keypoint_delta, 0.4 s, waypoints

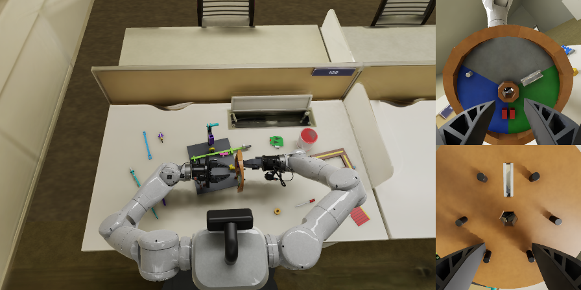R 129 1091 516, -100 -1 -4, 2 -96 -26, 55. L 55 1102 476, 100 1 4, 2 70 -71, 43. Camera 1272, 1 87 48, 100 -1 0

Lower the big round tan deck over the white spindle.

R500500500501461489499539511 L531499502499504496499497502
